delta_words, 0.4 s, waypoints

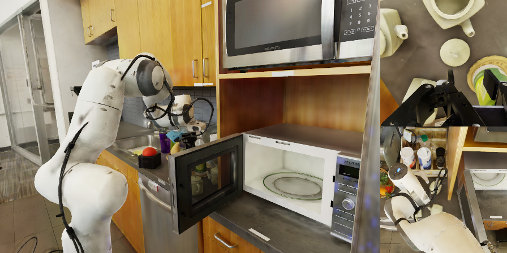R 4 407 1153, 14 99 4, -30 1 95, 43. Camera 504, -1 19 98, 100 4 0

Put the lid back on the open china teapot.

R left 3 down 20 near 13 ccw 2 tipleft 2 open 1
